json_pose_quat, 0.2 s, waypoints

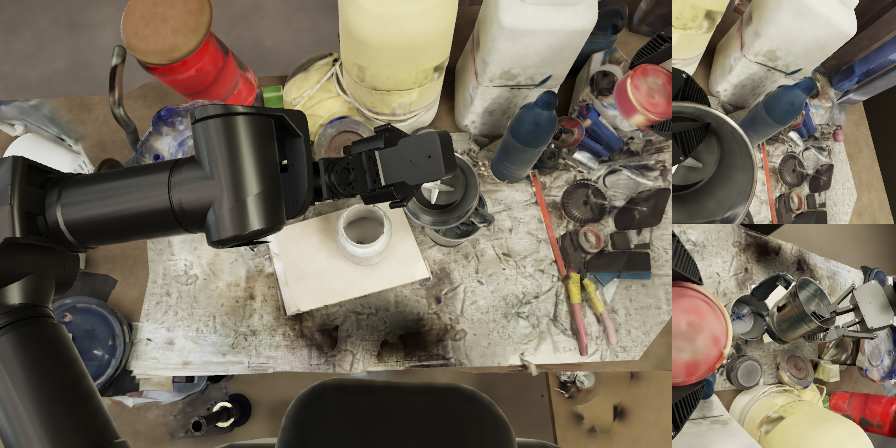R 446 -317 339, -4 68 -73, 100 7 1, 74. L 432 -94 234, 39 -66 -65, -91 -16 -38, 11. Camera 145 6 868, 29 6 -95, -1 -100 -7
{"right": {"position": [0.446, -0.317, 0.339], "rotation": [0.264, -0.633, -0.681, -0.256], "gripper": 0.074}, "left": {"position": [0.432, -0.094, 0.234], "rotation": [0.106, 0.645, -0.638, 0.407], "gripper": 0.011}}

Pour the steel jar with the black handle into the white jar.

{"right": {"rotation": [0.264, -0.633, -0.681, -0.257], "gripper": 0.033}, "left": {"position": [0.436, -0.109, 0.223], "rotation": [0.146, 0.676, -0.634, 0.347], "gripper": 0.000}}
